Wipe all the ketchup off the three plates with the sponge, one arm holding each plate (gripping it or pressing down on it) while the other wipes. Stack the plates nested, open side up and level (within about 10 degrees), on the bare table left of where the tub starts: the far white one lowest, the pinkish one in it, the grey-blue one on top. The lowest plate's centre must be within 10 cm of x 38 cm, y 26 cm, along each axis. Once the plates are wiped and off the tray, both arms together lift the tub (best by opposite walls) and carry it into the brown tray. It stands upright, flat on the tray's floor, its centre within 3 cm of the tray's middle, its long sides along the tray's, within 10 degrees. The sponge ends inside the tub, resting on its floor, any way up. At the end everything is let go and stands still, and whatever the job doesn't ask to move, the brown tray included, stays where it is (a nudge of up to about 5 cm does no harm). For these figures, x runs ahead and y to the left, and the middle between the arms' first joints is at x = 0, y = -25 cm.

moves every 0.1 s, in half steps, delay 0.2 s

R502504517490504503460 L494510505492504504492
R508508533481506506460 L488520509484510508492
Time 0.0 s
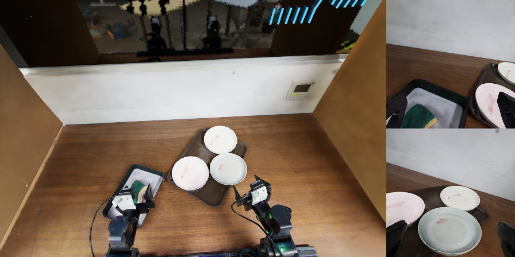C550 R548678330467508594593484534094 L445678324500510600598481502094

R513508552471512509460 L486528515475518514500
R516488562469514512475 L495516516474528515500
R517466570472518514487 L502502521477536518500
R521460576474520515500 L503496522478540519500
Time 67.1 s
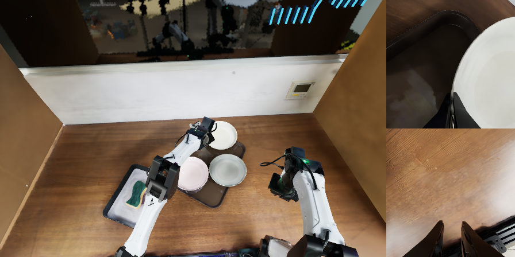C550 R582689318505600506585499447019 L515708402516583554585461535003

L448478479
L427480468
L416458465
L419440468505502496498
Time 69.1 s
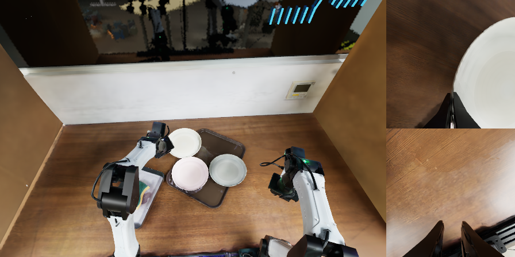C550 R582689318505600506585499447019 L464702384514586549585464539003

L435482454501506498498
L449482465
L452482464503506500498
L451488456500508500498
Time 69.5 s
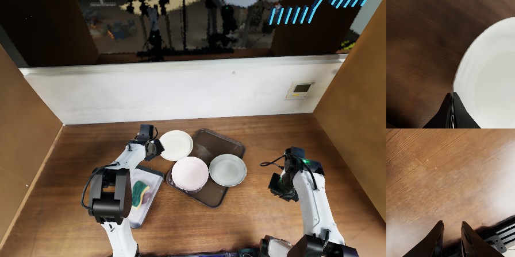C550 R582689318505600506585499447019 L453701380513586549585465540003

L438490449498508499498
L453488460500506500498
L457486461501508498498
L453488455500508497498
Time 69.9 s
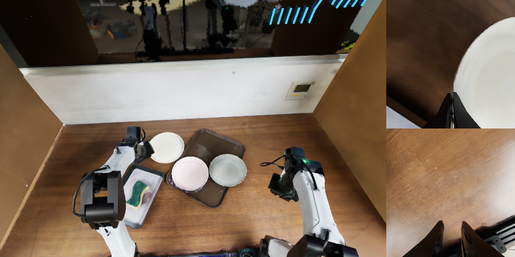C550 R582689318505600506585499447019 L442701376512587548585466540003

L438490449500506497498
L458490459501506498498
L463490460501508498498
L458490456501510498498
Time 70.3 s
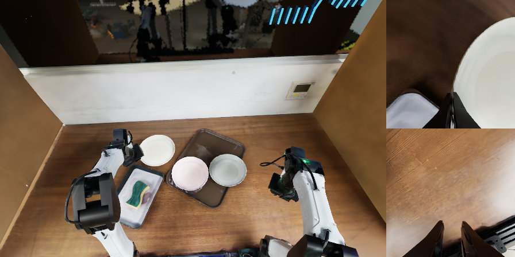C550 R582689318505600506585499447019 L432700372512587547585466541003

L441490451501508498498
L460490460501508498498
L464490461501508498498
L460488460501510498498
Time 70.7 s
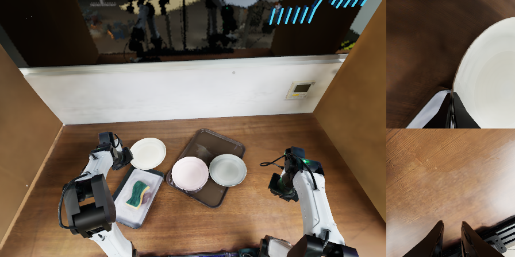C550 R582689318505600506585499447019 L420700366511588546585467542003

L442486457501508498498
L460484470506508499498
L458480479507508500498
L453480480507510498498
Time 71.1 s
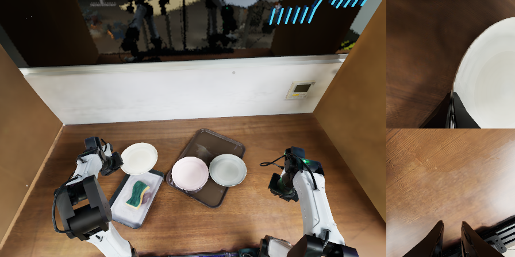C550 R582689318505600506585499447019 L410701360512589543585468543003

L437482473506508499498
L455490484506508499498
L460498480504508498498
L455500477502508497498
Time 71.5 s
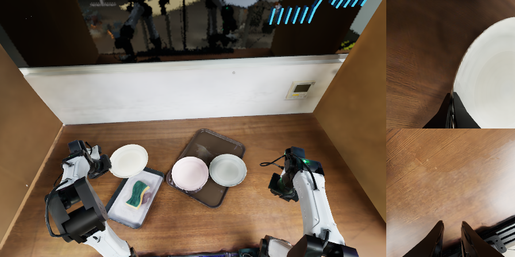C550 R582689318505600506585499447019 L399699355511589545585469542003

L437498471502506497498
L456496482502508497498
L458498483504508498498
L454498481504510498498
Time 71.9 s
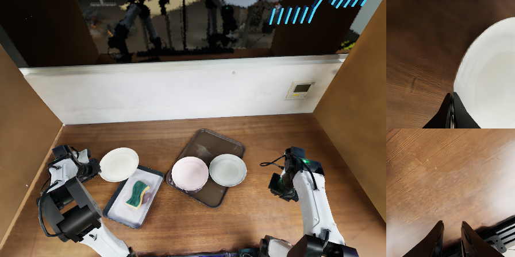C550 R582689318505600506585499447019 L388699351511589543585469542003

L437498473502508497498
L454498481504506498498
L456498482504508498498
L454496481505508496498
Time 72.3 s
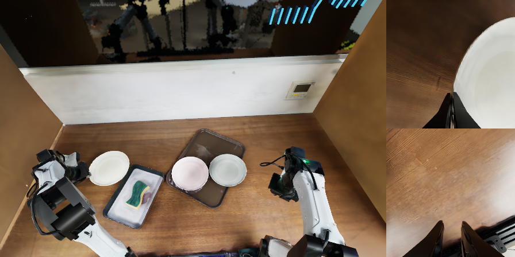C550 R582689318505600506585499447019 L378699346511590542586470542003

L436498475505506496498
L456500482504506498498
L459512485504506498498
L459522485504508498498
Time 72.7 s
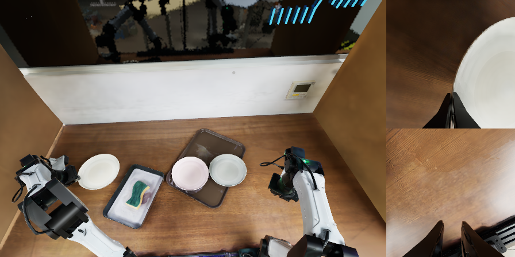C550 R582689318505600506585499447019 L369699343511590542586470542003

L456530482504506495498
L470544483504504495498
L488548493504504495498
L500548503505506496498
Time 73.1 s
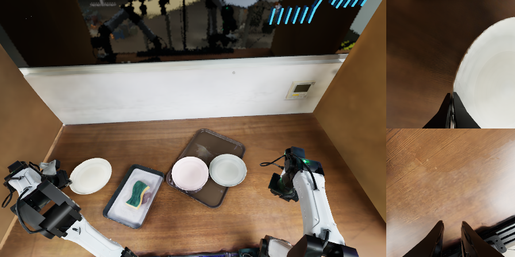C550 R582689318505600506585499447019 L358703338511590542586471541003

L510544503503504492498
L517544498502504491498
L521544496503502490498
L522542494503502490498
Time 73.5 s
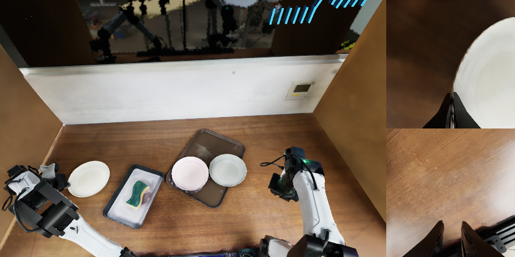C550 R582689318505600506585499447019 L355709339509590542588473540003

L524538495501502488498
L524536495501502488498
L522534497502502491498
L522536497502500491498
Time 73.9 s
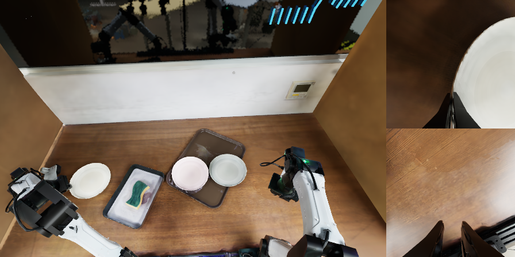C550 R582689318505600506585499447019 L354713338509590542588472539003

L524532495501500488498
L525528496501500488498
L524522495501500488498
L522518497501500488498
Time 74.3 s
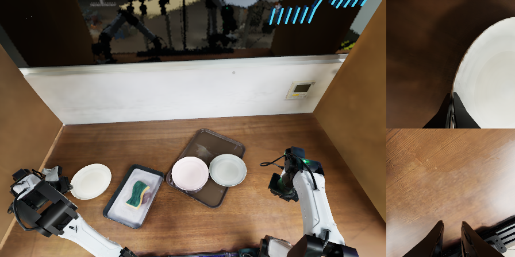C550 R582689318505600506585499447019 L354715338509590543588473539003

L522518497501500488498
L522516497502500491498
L521514496502500491498
L511506498
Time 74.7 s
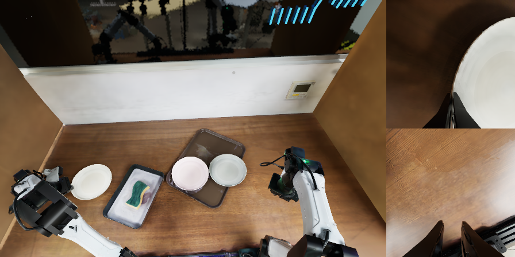C550 R582689318505600506585499447019 L355716338510590543588472539003

hold
hold
hold
hold
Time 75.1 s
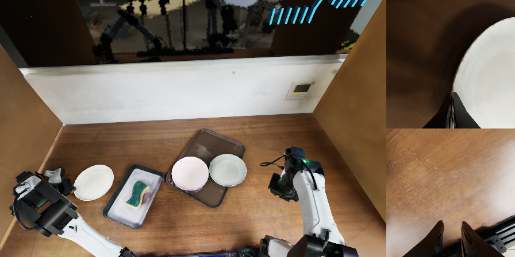C550 R582689318505600506585499447019 L357718338513589543587468539003

hold
L500500500500500500518
L500500500500500500518
L500500500499500502512
hold
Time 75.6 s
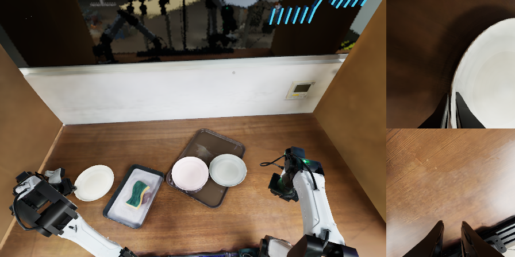C550 R582689318505600506585499447019 L357718338513589543586468539008

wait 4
L498472499
L498444499
L494416501
L483390510506500509500
L504388515507506518500
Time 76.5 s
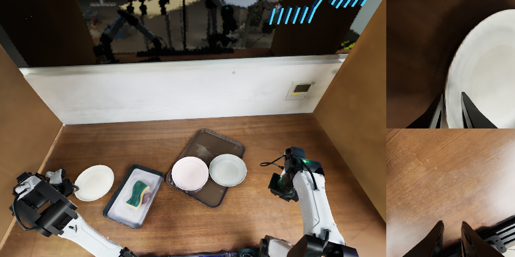C550 R582689318505600506585499447019 L360717336518590541585465540019

L532396514506512522500
L553414509503516520500
L580448507498520516500
L588474506495522516500
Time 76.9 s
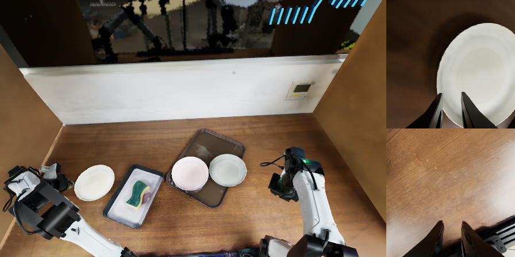C550 R582689318505600506585499447019 L361704337513590542587469538019

L590486502494524518500
L560482503498518516500
L558480503498518516500
L565482503498520519500
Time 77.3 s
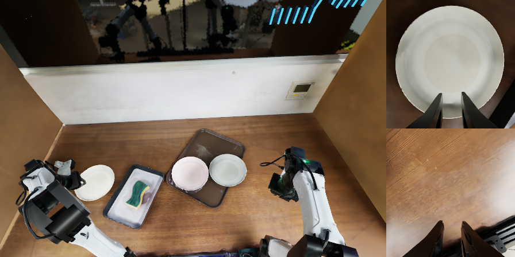C550 R582689318505600506585499447019 L376702337513591538592474530019

L582484504496524519500
L559480504498520516500
L555482503500518517500
L563488502498518519500
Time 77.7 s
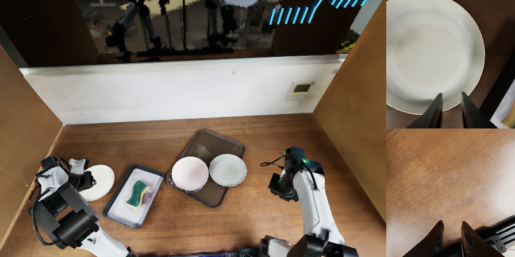C550 R582689318505600506585499447019 L387701337512593535596480521019

L582488501496522519500
L559484504498516516500
L554484501498514516510
L562488501498514516510
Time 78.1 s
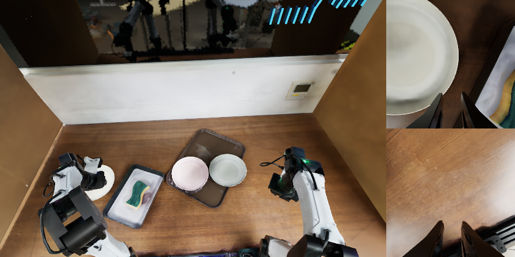C550 R582689318505600506585499447019 L399701338509594532599487511019

L580490500497518518505
L555488503499512514500
L553488502499510514500
L560490500500512517500
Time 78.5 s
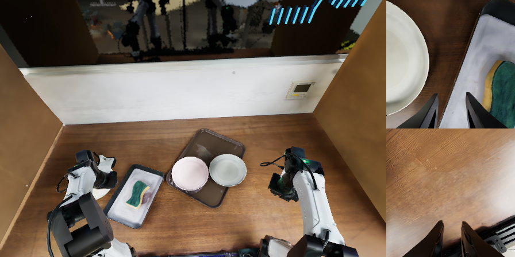C550 R582689318505600506585499447019 L411701337507595530600493501029

L579490501498516519500
L553488502499510514500
L549490501499508514500
L557492500498510516500
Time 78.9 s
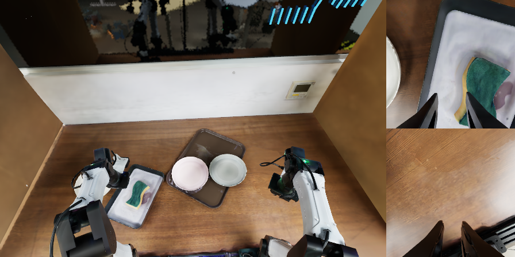C550 R582689318505600506585499447019 L421702337504596528600498492029

L577490500500516517500
L553488502502510514500
L550488500501508516500
L557490500500510517500
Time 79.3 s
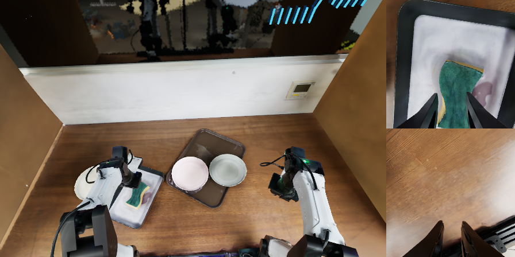C550 R582689318505600506585499447019 L434702338501597526598504482029

L576490499500514517500
L551490498500508513500
L547490500499506514500
L558490503498508516500
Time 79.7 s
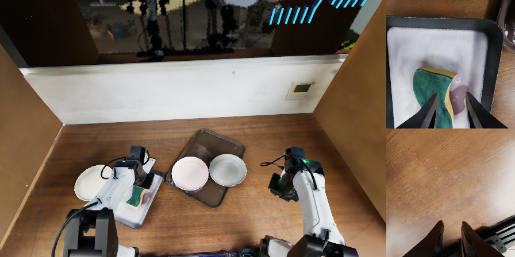C550 R582689318505600506585499447019 L444702338498597525596509474029

L575490506498514516500
L552486514502508514500
L551484515502508514500
L561484515502510517500
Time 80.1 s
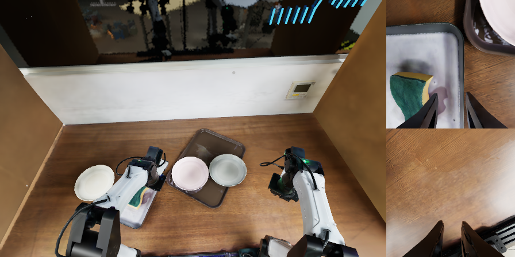C550 R582689318505600506585499447019 L456703336494597522592513464029

L580486517502514517500
L555486516503508512500
L554486518503508512500
L562484517504510515500
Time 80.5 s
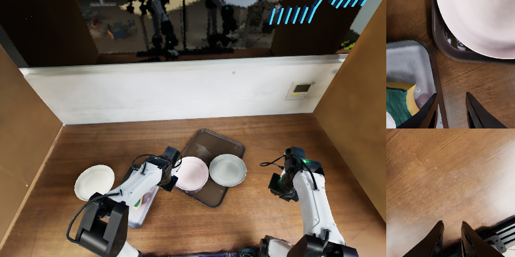C550 R582689318505600506585499447019 L468703336490597520588518456029

L582486516504516515500
L559486514504510511500
L558488516506510512500
L568490516505512514500
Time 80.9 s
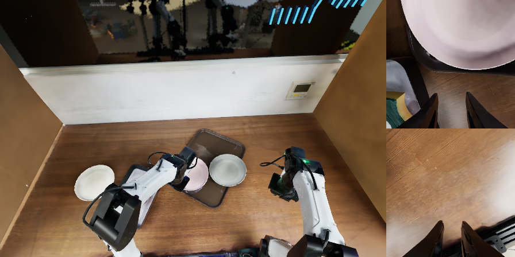C550 R582689318505600506585499447019 L478703336486597520583522449029

L586494514504516515500
L562494514504512511500
L559496514504510511500
L561496515503510512500
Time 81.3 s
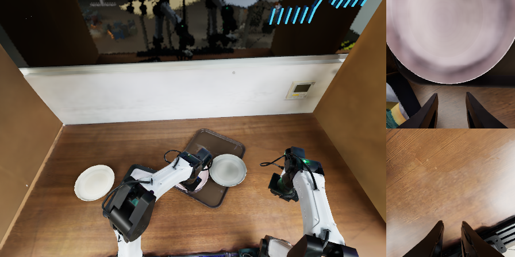C550 R582689318505600506585499447019 L490704337483596520577526442029

L572502514503514512500
L564502511504512511500
L537496510507508508500
L532494511506506505500
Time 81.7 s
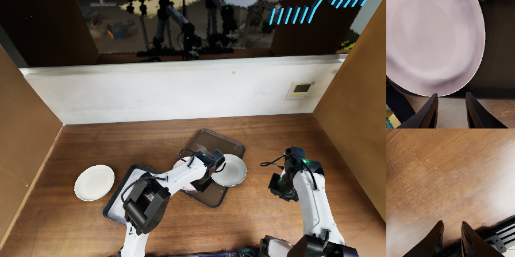C550 R582689318505600506585499447019 L500706338479596519572528436029

L530494513505506506500
L534498511505506506500
L531500508505506506500
L527498507505504506500
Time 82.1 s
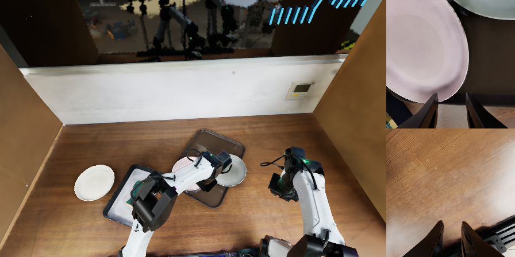C550 R582689318505600506585499447019 L505707338478596520569530434029

L524494508505504506500
L524496508505504506500
L524496508505506506500
L521496508505504504500
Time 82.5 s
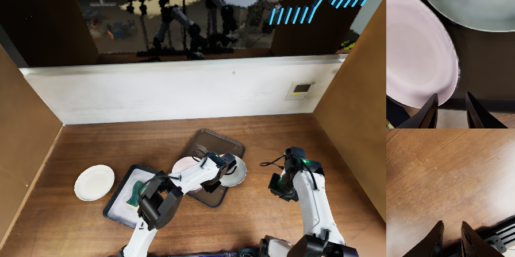C550 R582689318505600506585499447019 L508708338477595520567530433029

L515494506505504504500
L510492507505502504500
L508492506505502504500
L508492506505502504500
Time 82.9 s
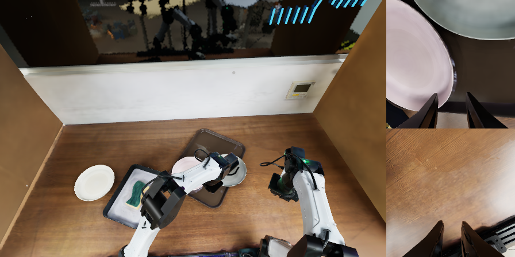C550 R582689318505600506585499447019 L510708338476595520566531432029

L508492506505502504500
L506494505
L503496502
hold
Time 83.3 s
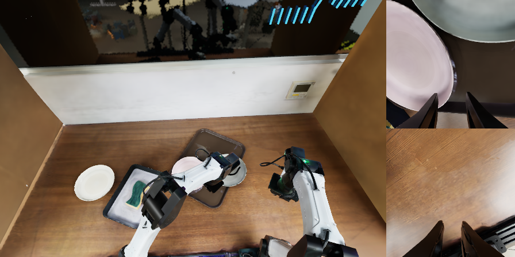C550 R582689318505600506585499447019 L511708339476595521565532432029

hold
hold
hold
hold
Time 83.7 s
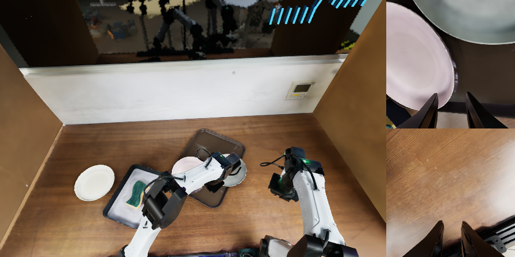C550 R582689318505600506585499447019 L511707339475594522565534432029

L494518501501500496500
L492532501502500494500
L482536497
L480528497
L486522502
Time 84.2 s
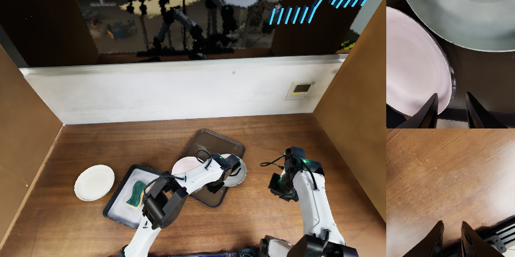C550 R582689318505600506585499447019 L511711339476594524566533432029

L485522504
L482522504
L479524504
L479528504
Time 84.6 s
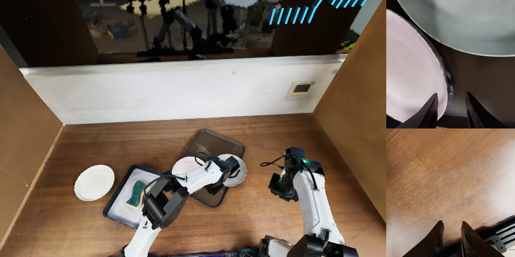C550 R582689318505600506585499447019 L512713340477594525566533433029

L478532503
L479532502493502502500
L480526500
L481520498
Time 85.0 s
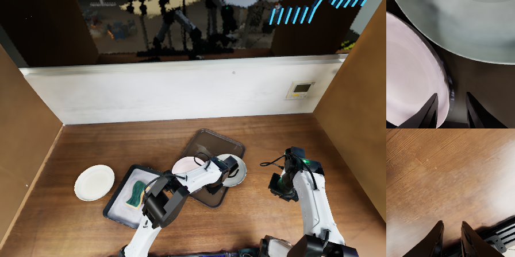C550 R582689318505600506585499447019 L511715341478594525566533433029

L482518497
L482518497
L482518497
L487512498
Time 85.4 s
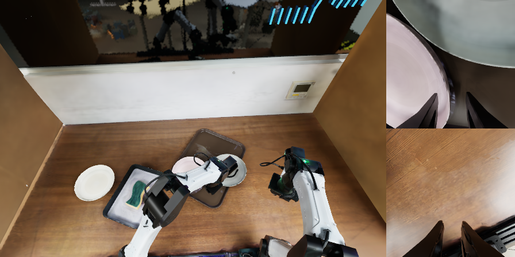C550 R582689318505600506585499447019 L511716341478594525566533432029

L495506496
L501504496
L501502496
hold
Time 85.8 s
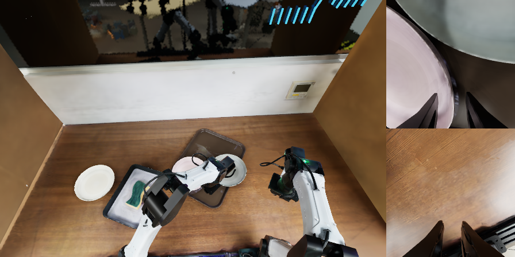C550 R582689318505600506585499447019 L509718341477595523565533432029

hold
hold
hold
L502498501501500498471
L500498500501500498471
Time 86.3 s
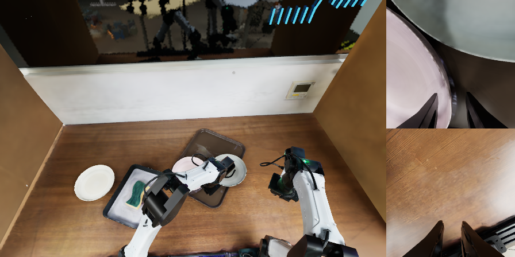C550 R582689318505600506585499447019 L509718341477595522565532431029

L500498500500500500492
hold
hold
hold
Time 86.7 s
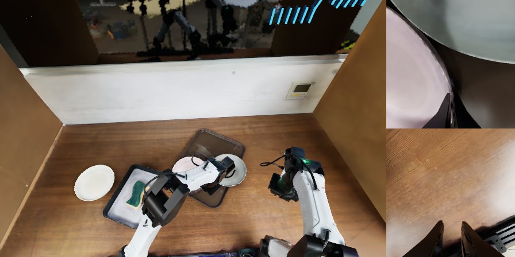C550 R582689318505600506585499447019 L509718341478595523565532431003

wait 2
L493476500
L484454501
L483430502
L487408508506500495498
L501390516512500491498
L512382521514500491498
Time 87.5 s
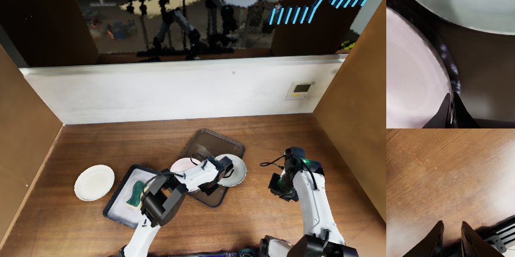C550 R582689318505600506585499447019 L506717339474595519564531430003

L486402522514496491498
L454424521513492490498
L435442517510490493498
L420460513507480498498
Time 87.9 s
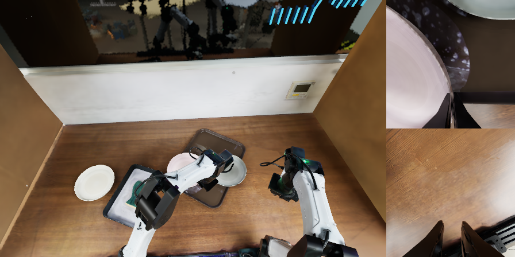C550 R582689318505600506585499447019 L504705339475595519565531430003

L422472512506474499498
L437478511506474499498
L433478513507470498498
L426478515507464498498
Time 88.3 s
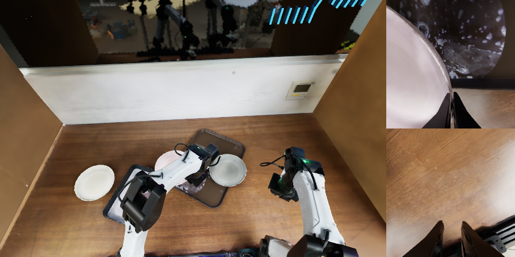C550 R582689318505600506585499447019 L492701341475595517572531437003

L436476512508468499498
L435476514510468497498
L429478512508466499498
L436476512508468499498
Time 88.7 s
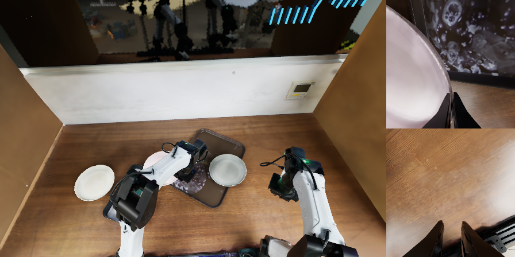C550 R582689318505600506585499447019 L480701343472595512582530451003

L429478515508466499498
L426480512508466499498
L432478511507468500498
L428478513507468500498
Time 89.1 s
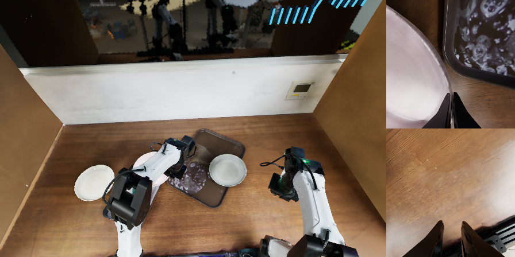C550 R582689318505600506585499447019 L470701345471595508588530463003

L426478515507468500498
L429478515507470500498
L426480515509468502498
L425480517509468502498
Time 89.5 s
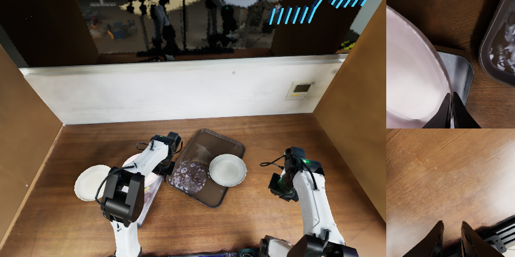C550 R582689318505600506585499447019 L456701347470595502593530481003

L423480520506468502498
L417480521506470502498
L418484526509472502498
L418490524506474502498
